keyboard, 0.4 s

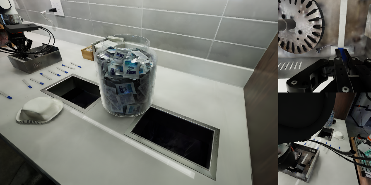R -672 341 776, -3 100 -6, -47 -7 -88, 9. Camera 395, 2 61 79, 100 -3 0

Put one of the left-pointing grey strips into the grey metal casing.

> r1 x9
